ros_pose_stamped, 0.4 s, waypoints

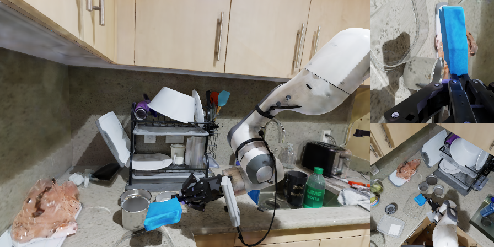R 558 68 147, 70 63 -35, 25 24 94, 9. Camera 189 502 494, 62 -77 -17, -77 -63 6
pose: {position: {x: 0.5576, y: 0.0681, z: 0.1467}, orientation: {x: 0.331, y: 0.750, z: 0.522, w: 0.235}}
gripper: {position: 0.0087}

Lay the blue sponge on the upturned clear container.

pose: {position: {x: 0.5558, y: 0.1084, z: 0.1382}, orientation: {x: 0.335, y: 0.751, z: 0.521, w: 0.230}}
gripper: {position: 0.0000}
